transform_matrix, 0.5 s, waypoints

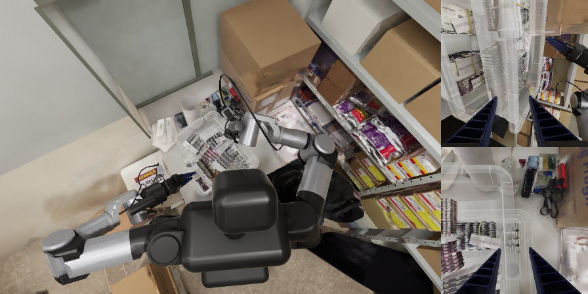R 453 -53 231, 46 20 -87, 52 -85 7, 44. L 240 154 226, 49 -74 -46, 24 -39 89, 51. Camera 20 26 1229, 33 -1 -95, -9 -100 -2
right matrix: 0.723 0.517 0.458 0.453 0.481 -0.853 0.203 -0.053 0.495 0.074 -0.866 0.231; gripper: 0.044
left matrix: 0.837 0.239 0.493 0.240 0.547 -0.389 -0.741 0.154 0.015 0.890 -0.456 0.226; gripper: 0.051

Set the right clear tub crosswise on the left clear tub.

right matrix: 0.717 0.520 0.463 0.453 0.484 -0.851 0.205 -0.083 0.501 0.077 -0.862 0.266; gripper: 0.046
left matrix: 0.841 0.242 0.485 0.220 0.542 -0.397 -0.741 0.179 0.014 0.885 -0.465 0.241; gripper: 0.052
